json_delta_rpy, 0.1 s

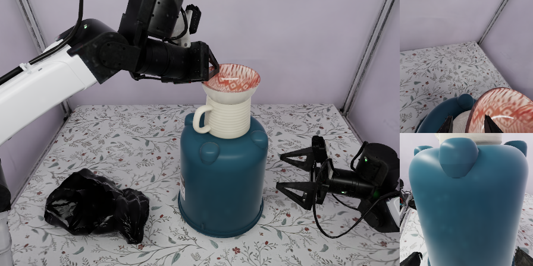R 254 -181 176, 30 95 -4, 95 -30 -2, 94. L 346 -3 392, 65 -60 -46, -49 -80 35, 32. Camera -172 4 651, 77 2 -64, 1 -100 -1

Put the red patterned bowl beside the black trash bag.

{"left": {"position": {"x": -0.3, "y": 0.7, "z": 2.2}, "rotation": {"roll": -0.1, "pitch": -0.4, "yaw": 0.5}, "grip": 0.00}}
